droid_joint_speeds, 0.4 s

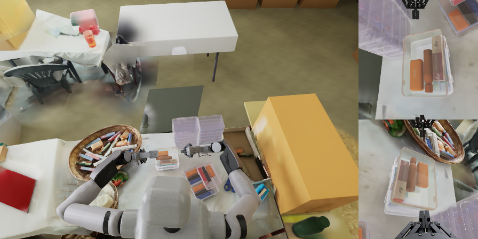R joints 35 32 -42 -73 2 -13 61, 479 -24 154, 13 82 -56, 90 14 41, 0. L joints -23 62 41 -112 1 32 -46, 441 197 160, 44 -34 -83, -90 -14 -41, 0. Camera -128 -35 1419, 56 3 -83, 3 -100 -1

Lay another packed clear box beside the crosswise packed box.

[-0.11, -0.01, -0.02, 0.05, -0.07, -0.03, -0.16, 1.00, -0.04, -0.17, 0.13, 0.23, 0.12, -0.18, 0.01, 1.00]
